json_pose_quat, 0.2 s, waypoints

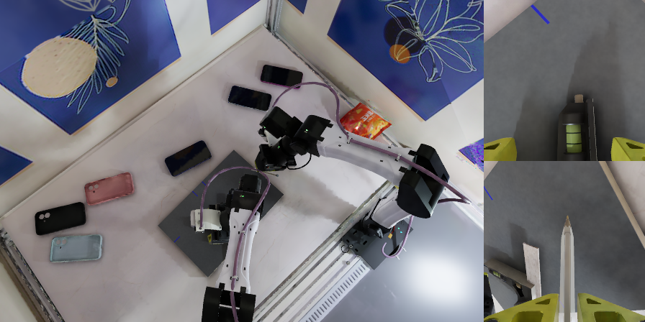R 341 -150 119, 16 47 -87, -45 -75 -49, 7. L 321 68 65, 32 50 -80, 81 -58 -4, 50. Camera 195 58 999, 22 -20 -96, -66 -75 0
{"right": {"position": [0.341, -0.150, 0.119], "rotation": [0.256, -0.935, 0.245, -0.021], "gripper": 0.007}, "left": {"position": [0.321, 0.068, 0.065], "rotation": [0.158, -0.847, -0.429, -0.270], "gripper": 0.050}}

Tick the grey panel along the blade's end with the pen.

{"right": {"rotation": [0.256, -0.935, 0.245, -0.022], "gripper": 0.000}, "left": {"position": [0.324, 0.062, 0.078], "rotation": [0.128, -0.881, -0.360, -0.279]}}
